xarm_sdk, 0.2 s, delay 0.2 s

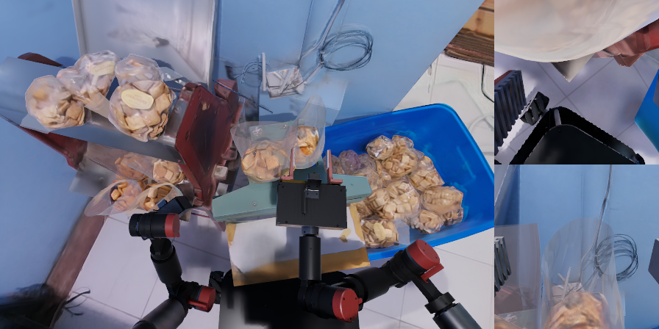R 468 19 282, 100 -3 5, -3 -100 0, 70. L 389 389 -41, 28 -3 -96, 59 -78 20, 70. Camera 211 132 895, 35 4 -94, 4 -100 -3
right.set_servo_cartesian([467.5, 19.1, 282.1, 5.7, -87.2, 172.5])
right.set_gripper_position(850)
left.set_servo_cartesian([388.6, 389.2, -40.6, 168.1, -11.6, 39.5])
left.set_gripper_position(850)

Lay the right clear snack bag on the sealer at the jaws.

right.set_servo_cartesian([480.2, 19.3, 264.4, -5.2, -87.4, 183.0])
right.set_gripper_position(732)
left.set_servo_cartesian([388.6, 389.2, -40.6, 168.1, -11.6, 39.6])
